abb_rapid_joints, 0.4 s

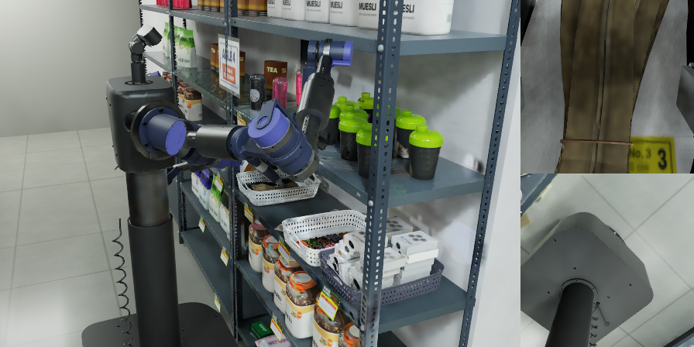R joints 65 9 -24 -110 119 122 97, 281 -543 427, -2 2 -100, -70 -72 -1, 90. L joints 72 93 -68 -94 28 79 -41, 592 312 41, 71 12 -70, 10 -99 -6, 62. Camera -294 -1656 876, 35 87 -34, 93 -37 0
T_ROB_R: MoveAbsJ [65.4,8.8,-23.7,-110.3,119.4,122.3,97.2], vmax, fine, tool0;
T_ROB_R: g_MoveTo 89.6;
T_ROB_L: MoveAbsJ [71.9,93.2,-68.0,-94.1,27.6,79.0,-41.2], vmax, fine, tool0;
T_ROB_L: g_MoveTo 61.7;

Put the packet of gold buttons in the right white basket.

T_ROB_L: MoveAbsJ [72.4,93.5,-66.9,-97.2,29.9,79.9,-41.4], vmax, fine, tool0;
T_ROB_L: g_MoveTo 60.7;
